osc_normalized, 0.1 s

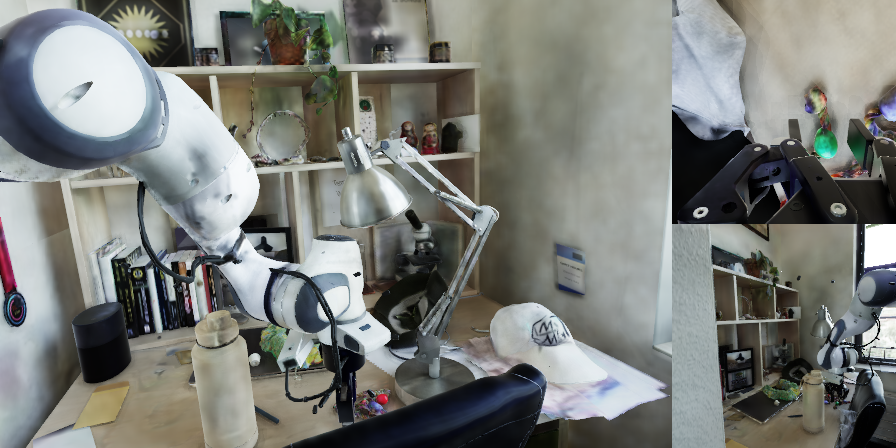R 627 -104 32, 0 -1 -100, 93 36 0, 41. Camera 63 -385 523, 88 44 -19, 43 -90 -6

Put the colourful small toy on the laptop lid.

[0.000, 0.002, -0.018, 0.000, 0.000, 0.000, 0.07]
